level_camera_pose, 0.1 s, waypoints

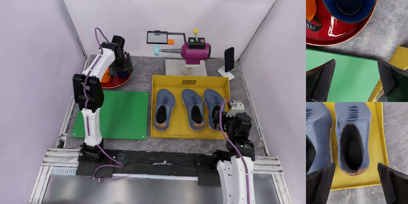R 369 766 343, 13 53 84, 99 -6 -12, 82. L -167 766 641, 1 93 37, 97 -11 24, 83. Camera 903, 1 86 50, 100 -2 0
R592691336513553584599494488082 L458691410501593537597489524083

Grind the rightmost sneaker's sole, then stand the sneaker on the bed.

R592696340511551586599494491083 L458691410501593537596489524083
